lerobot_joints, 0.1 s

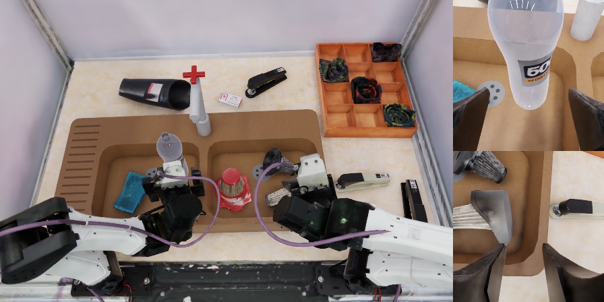R joints 69 51 37 -54 53 44, 170 -202 139, 82 -7 -57, 10 -96 26, 42. L joints -65 78 18 37 -74 -22, 251 145 115, 98 17 -12, 17 -99 -2, 86. Camera -167 -31 964, 49 4 -87, 0 -100 -5
{"right_j1.pos": 69.3, "right_j2.pos": 50.6, "right_j3.pos": 37.4, "right_j4.pos": -54.2, "right_j5.pos": 53.3, "right_j6.pos": 43.7, "right_grip.pos": 48, "left_j1.pos": -64.7, "left_j2.pos": 78.4, "left_j3.pos": 18.0, "left_j4.pos": 36.7, "left_j5.pos": -73.7, "left_j6.pos": -21.5, "left_grip.pos": 100}

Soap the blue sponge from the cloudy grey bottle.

{"right_j1.pos": 70.1, "right_j2.pos": 55.7, "right_j3.pos": 39.8, "right_j4.pos": -56.4, "right_j5.pos": 50.4, "right_j6.pos": 46.9, "right_grip.pos": 48, "left_j1.pos": -65.3, "left_j2.pos": 78.0, "left_j3.pos": 18.3, "left_j4.pos": 36.7, "left_j5.pos": -75.2, "left_j6.pos": -22.0, "left_grip.pos": 100}
